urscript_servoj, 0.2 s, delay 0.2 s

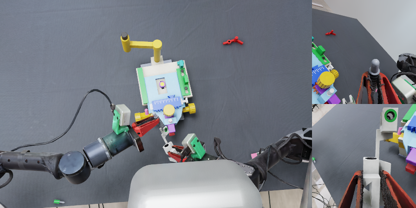R joints -1 141 -18 -87 -76 80, 237 -17 190, 45 73 -51, 64 -66 -39, 18. L joints -18 125 -25 -86 -38 71, 318 36 307, 44 -88 -17, -66 -45 60, 11. Camera 169 47 1035, 26 -3 -97, -10 -99 0
servoj([-0.0132, 2.4638, -0.3130, -1.5147, -1.3325, 1.3953]) # right
rq_move(210) # right
servoj([-0.3116, 2.1748, -0.4377, -1.5010, -0.6665, 1.2370]) # left
rq_move(227) # left

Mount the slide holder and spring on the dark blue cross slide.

rq_move(255) # right
servoj([-0.3102, 2.2060, -0.4336, -1.5794, -0.7431, 1.2199]) # left
rq_move(255) # left
